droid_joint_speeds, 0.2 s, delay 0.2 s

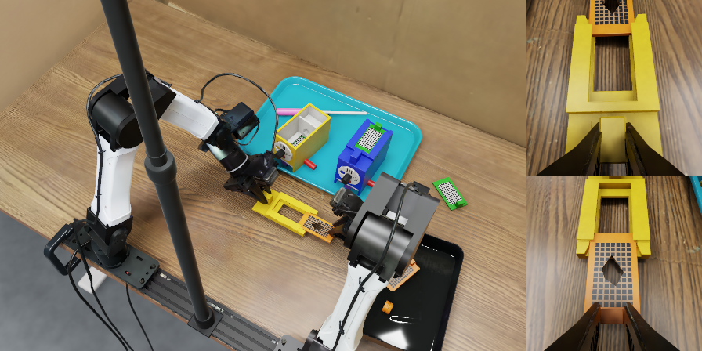R joints -2 112 57 -41 -47 -93, 294 -135 39, -4 73 -69, 100 0 -5, 15. L joints -15 111 53 -21 44 69, 295 46 30, -4 -72 -70, -100 2 4, 16. Camera -259 -285 1067, 48 29 -83, 51 -86 -1

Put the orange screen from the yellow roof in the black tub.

[-0.47, -0.40, 0.24, -0.73, 0.03, -0.19, 1.00, -0.01, -0.02, -0.02, 0.04, -0.02, -0.02, 1.00]
